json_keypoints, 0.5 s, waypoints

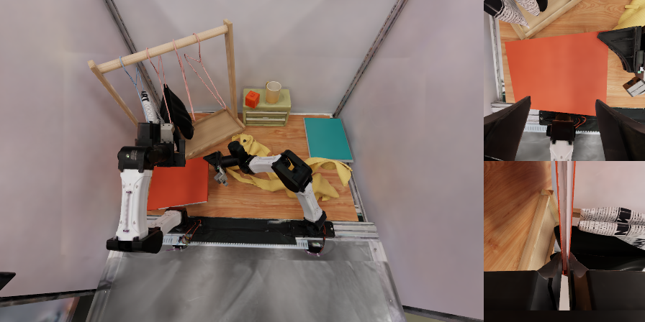R 296 210 137, -10 96 -24, -4 24 97, 8. L 190 304 300, 60 1 -80, 0 -100 0, 87. Camera -195 11 954, 51 2 -86, 3 -100 -1
{"right": {"points": [308.1, 94.2, 166.4, 296.7, 206.7, 123.8, 295.7, 213.3, 150.5]}, "left": {"points": [118.7, 303.2, 396.2, 190.5, 250.3, 299.7, 190.1, 357.4, 300.1]}}

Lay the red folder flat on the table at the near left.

{"right": {"points": [302.3, 118.3, 157.1, 287.6, 231.7, 119.5, 287.1, 236.4, 138.9]}, "left": {"points": [118.5, 303.3, 396.2, 190.3, 250.2, 299.7, 189.8, 357.8, 300.1]}}
